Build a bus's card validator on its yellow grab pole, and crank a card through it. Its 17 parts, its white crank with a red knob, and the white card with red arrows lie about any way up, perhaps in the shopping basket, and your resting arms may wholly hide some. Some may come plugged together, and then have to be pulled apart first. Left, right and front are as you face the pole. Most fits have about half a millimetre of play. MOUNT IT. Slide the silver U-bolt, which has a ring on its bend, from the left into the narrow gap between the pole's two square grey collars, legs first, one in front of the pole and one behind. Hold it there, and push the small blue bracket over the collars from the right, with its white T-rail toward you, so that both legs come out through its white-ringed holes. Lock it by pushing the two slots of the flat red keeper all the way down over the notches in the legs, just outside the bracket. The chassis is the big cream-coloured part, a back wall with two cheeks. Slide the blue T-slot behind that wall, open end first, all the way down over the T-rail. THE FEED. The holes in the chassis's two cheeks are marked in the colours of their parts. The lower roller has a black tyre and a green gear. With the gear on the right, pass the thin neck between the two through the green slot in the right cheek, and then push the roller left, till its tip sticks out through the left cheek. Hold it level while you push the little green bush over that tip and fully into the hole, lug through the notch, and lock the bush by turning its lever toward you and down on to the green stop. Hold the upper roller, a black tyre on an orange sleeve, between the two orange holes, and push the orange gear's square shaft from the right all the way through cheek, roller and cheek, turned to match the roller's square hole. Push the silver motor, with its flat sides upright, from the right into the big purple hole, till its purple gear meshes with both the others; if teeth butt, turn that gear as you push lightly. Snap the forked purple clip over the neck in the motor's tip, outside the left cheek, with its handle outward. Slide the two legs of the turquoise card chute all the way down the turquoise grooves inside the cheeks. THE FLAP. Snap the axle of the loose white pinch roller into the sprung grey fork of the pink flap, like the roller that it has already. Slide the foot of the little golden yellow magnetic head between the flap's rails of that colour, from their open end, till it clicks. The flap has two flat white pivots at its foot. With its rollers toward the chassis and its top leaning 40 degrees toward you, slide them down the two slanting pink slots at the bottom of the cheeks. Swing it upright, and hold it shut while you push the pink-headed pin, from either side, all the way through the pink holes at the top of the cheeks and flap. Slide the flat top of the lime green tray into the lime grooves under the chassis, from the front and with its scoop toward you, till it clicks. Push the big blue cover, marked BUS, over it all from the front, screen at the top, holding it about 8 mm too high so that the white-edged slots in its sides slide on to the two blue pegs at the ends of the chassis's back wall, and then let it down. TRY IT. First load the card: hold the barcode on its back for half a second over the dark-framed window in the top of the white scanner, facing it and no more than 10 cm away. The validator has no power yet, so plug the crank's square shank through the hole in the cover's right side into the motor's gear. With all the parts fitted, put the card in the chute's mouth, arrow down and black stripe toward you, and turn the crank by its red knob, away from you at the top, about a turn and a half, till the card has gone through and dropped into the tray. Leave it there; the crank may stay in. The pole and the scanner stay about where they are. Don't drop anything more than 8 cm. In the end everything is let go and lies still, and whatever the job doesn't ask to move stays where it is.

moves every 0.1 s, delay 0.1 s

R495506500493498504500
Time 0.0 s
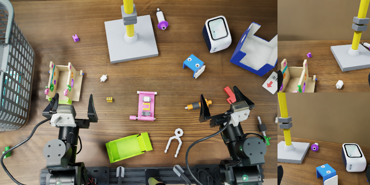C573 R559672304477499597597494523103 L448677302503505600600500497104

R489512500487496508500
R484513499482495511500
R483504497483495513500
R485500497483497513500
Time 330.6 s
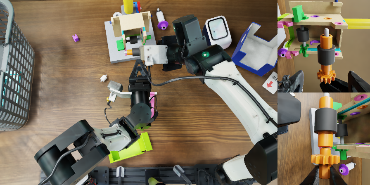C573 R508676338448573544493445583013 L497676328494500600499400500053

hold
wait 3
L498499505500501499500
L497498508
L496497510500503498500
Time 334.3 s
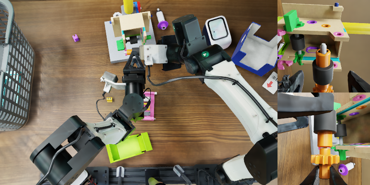C573 R508676338448573544493445583013 L493674334498499600497400499053

L506501513
L507503514
L507505514
L507505514
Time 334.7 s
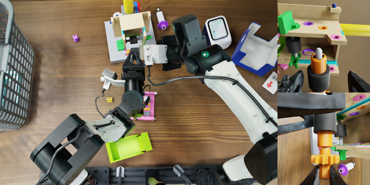C573 R508676338448573544493445583013 L493673337498498600496400498053

L507505511
L508505508
L508506506
L507506506
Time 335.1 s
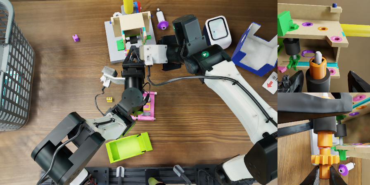C573 R508676338448573544493445583013 L493673338498498600496400498053

L507506506
L507506506
L505505504
L503502502
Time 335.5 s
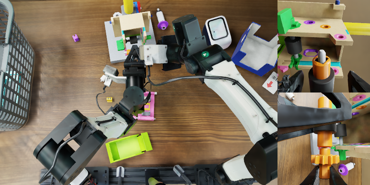C573 R508676338448573544493445583012 L494674340499499600497400499053

L502501501
hold
hold
hold
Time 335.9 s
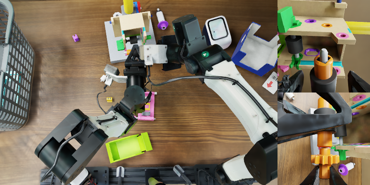C573 R508676338448573544493445583013 L495675340499499600497400499053

hold
L500500500500500500460
L500500500500500500460
L500500500500500500467
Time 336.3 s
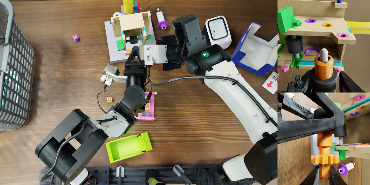C573 R508676338448573544493444583013 L495675340499500600497400500027

L500499500500500500473
L500499500500500500473
L500499500500500500473
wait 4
R504500500
R508500500
R513499500
R517499499
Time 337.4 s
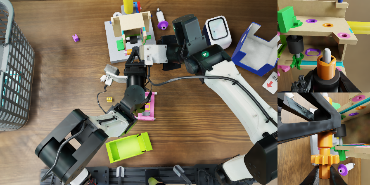C573 R508676339448573544492444583013 L495675340499500600497400500027

R523499499
R527499499
R534499499 L498499499
R540499499502501497490 L497500499
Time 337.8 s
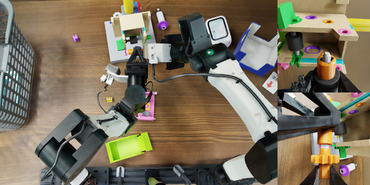C573 R511675338444572541493447584013 L497675340502500600497400500027

R543499501502502496490 L494500500
R544500502503503495490 L489501501500496500490
R543500503504503493490 L484502502499494500490
R540501504504504492490 L481503502499492500490
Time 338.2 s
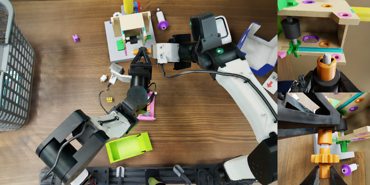C573 R515674337440570538493448585013 L501674339509499600496400499027

R539501505504505492490 L477503503499489500490
R539501505505506492490 L474503504499488500490
R541501506505506491490 L472503504499488500490
R543501506505507491490 L471503505499487500490
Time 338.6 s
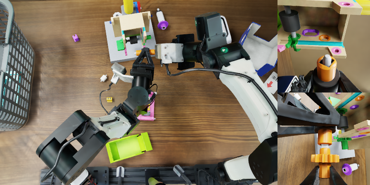C573 R517674337439570537492448585013 L503674339512499599496400499027

R544501507505507490490 L470504505499486500490
R539501505504506491490 L473503504499488500490
R525503500502504493490 L483503500499492501490
R523503500502505494490 L483503500499492501490
